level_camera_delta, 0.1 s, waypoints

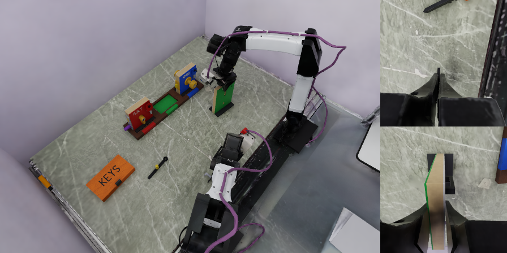R 145 788 706, -26 94 -23, -64 1 76, 20. L 147 881 419, 23 75 62, 80 22 -56, 4. Camera 939, 0 84 54, 100 0 0

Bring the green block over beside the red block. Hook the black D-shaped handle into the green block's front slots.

R493501497499499504480 L500500500499500500496
